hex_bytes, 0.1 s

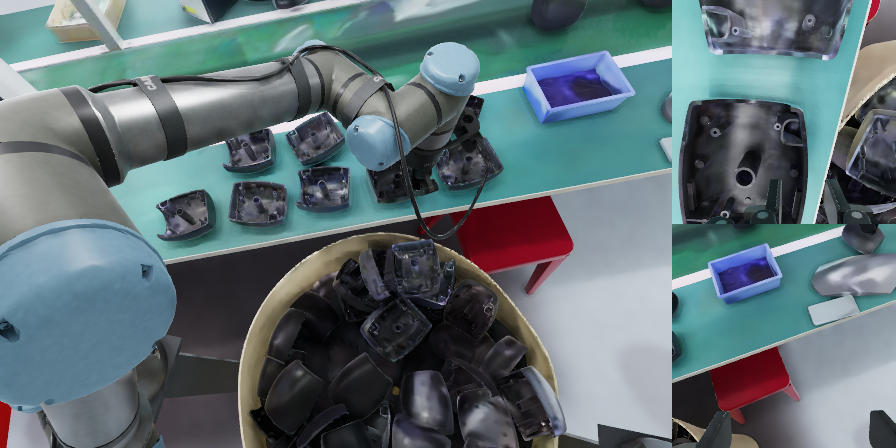R 567 320 193, 6 86 50, 98 4 -18, 87. L 88 679 376, -7 100 -1, 34 2 -94, 32. Camera 766, -9 91 39, 100 10 0

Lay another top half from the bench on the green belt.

80080080080080080000B7FD802879800800800A3D
